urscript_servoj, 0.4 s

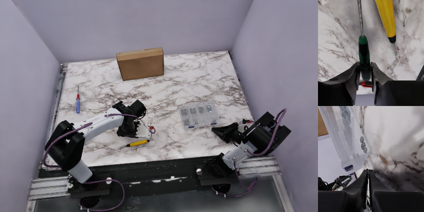R joints -57 98 23 -11 -62 5, 209 -348 15, 75 47 -46, -41 -23 -89, 0. L joints -46 98 64 -56 0 57, 219 133 59, -1 1 -100, -98 22 1, 17. Camera -129 -25 949, 48 -3 -88, -9 -100 -2
servoj([-0.9903, 1.7107, 0.3932, -0.1947, -1.0849, 0.0828]) # right
rq_move(255) # right
servoj([-0.7984, 1.7126, 1.1219, -0.9764, 0.0026, 0.9934]) # left
rq_move(202) # left

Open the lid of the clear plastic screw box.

servoj([-0.9903, 1.7107, 0.3932, -0.1974, -1.0849, 0.0828]) # right
servoj([-0.7975, 1.7056, 1.1291, -0.9918, 0.0030, 0.9937]) # left
rq_move(249) # left
